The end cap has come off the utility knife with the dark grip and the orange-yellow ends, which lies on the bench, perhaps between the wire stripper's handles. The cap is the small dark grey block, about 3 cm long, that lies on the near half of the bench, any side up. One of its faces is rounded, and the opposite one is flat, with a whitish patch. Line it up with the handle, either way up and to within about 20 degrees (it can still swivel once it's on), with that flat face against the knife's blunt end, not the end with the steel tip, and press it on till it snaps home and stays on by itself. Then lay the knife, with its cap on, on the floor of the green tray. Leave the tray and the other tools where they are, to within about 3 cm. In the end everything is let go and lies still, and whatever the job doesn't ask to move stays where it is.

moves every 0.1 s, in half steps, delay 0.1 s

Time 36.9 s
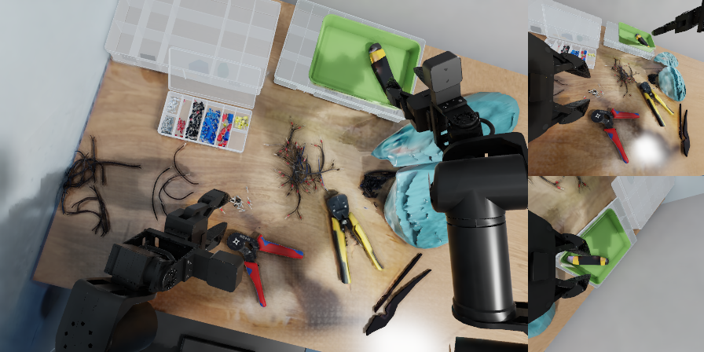C580 R592680332497567574588467533045e593628201 L501691258547581535490544411053e417645170

hold
hold
hold
hold
hold
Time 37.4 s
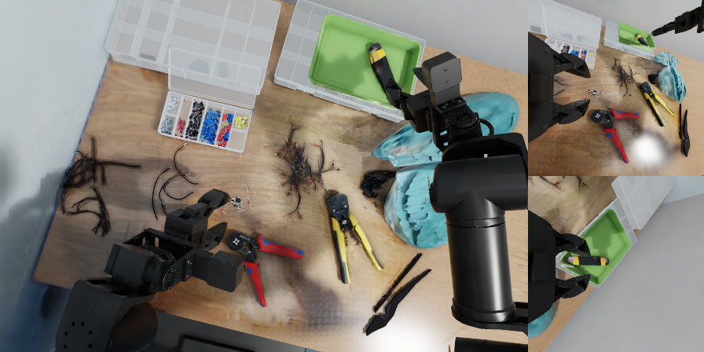C580 R592680332497567574588467533045e593628201 L501691258547581535490544411053e417645170

hold
hold
hold
hold
hold
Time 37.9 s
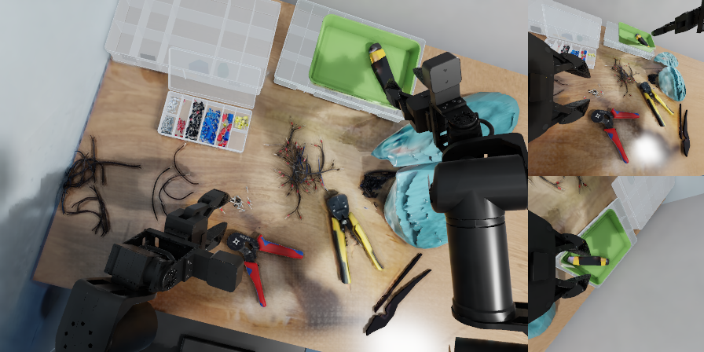C580 R592680332497567574588467533045e593628201 L501691258547581535490544411053e417645170

hold
hold
hold
